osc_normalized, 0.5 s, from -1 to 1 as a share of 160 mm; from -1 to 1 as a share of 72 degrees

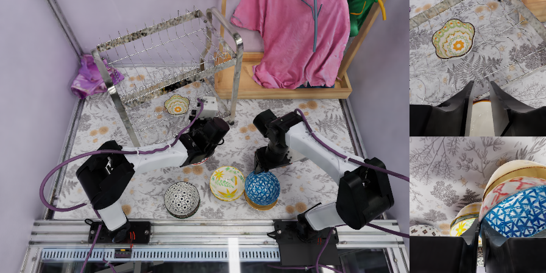R 180 -155 108, -6 1 -100, -97 -25 5, 4. L 351 52 146, 93 13 -34, 6 -98 -21, 21. Camera -181 12 965, 50 1 -87, 0 -100 -1

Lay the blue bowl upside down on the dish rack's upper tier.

[0.029, 0.202, 0.690, 0.218, -0.200, 0.179, 1.00, -0.361, -0.002, 0.630, -0.538, -0.089, -0.021, -0.04]
